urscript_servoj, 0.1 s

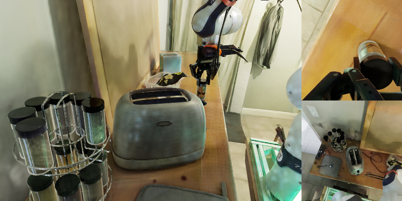R joints -48 -3 -2 -140 -3 136 9, 307 -364 82, 0 0 -100, 82 58 0, 44. Camera 269 532 422, 27 -85 -44, -95 -30 -1
servoj([-0.8325, -0.0467, -0.0360, -2.4409, -0.0528, 2.3775, 0.1529])
rq_move(128)

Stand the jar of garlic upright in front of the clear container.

servoj([-0.8358, -0.0447, -0.0325, -2.4427, -0.0522, 2.3800, 0.1464])
rq_move(227)
